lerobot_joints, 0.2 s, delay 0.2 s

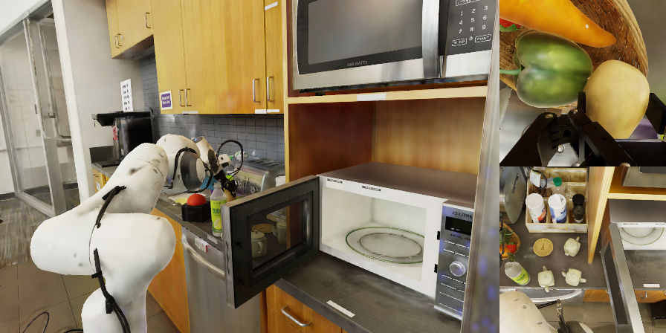R joints 37 65 -8 -45 -17 140 38, 793 474 95, 58 6 -81, -12 99 -2, 60. Camera -231 -559 504, 74 65 -19, 65 -76 -4
{"j1.pos": 37.1, "j2.pos": 65.1, "j3.pos": -7.6, "j4.pos": -44.6, "j5.pos": -16.6, "j6.pos": 139.9, "j7.pos": 37.8, "grip.pos": 69}

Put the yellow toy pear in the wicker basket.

{"j1.pos": 36.5, "j2.pos": 66.0, "j3.pos": -7.5, "j4.pos": -44.1, "j5.pos": -16.3, "j6.pos": 141.7, "j7.pos": 37.7, "grip.pos": 24}
